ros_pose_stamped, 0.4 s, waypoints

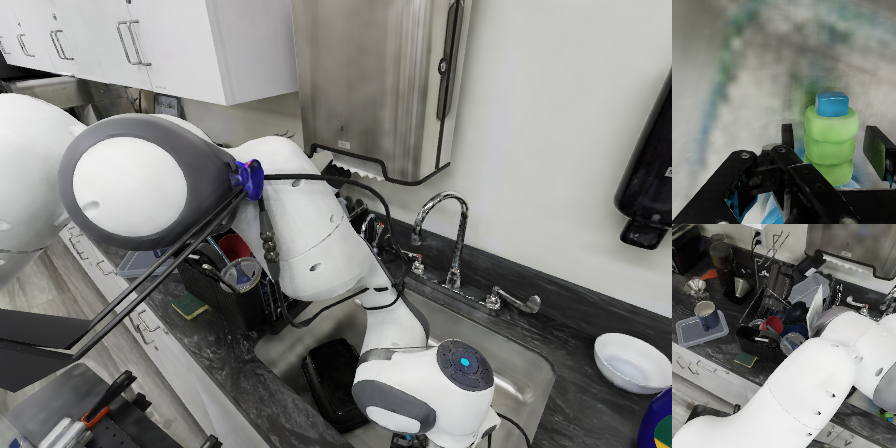R 383 -451 -104, 1 4 -100, -16 99 4, 55. Camera 77 -478 605, 73 46 -51, 51 -86 -4
pose: {position: {x: 0.3825, y: -0.4515, z: -0.1039}, orientation: {x: -0.078, y: 0.997, z: 0.020, w: 0.008}}
gripper: {position: 0.0554}

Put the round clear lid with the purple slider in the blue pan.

pose: {position: {x: 0.3938, y: -0.3826, z: 0.0390}, orientation: {x: -0.003, y: 0.999, z: 0.028, w: 0.031}}
gripper: {position: 0.0875}
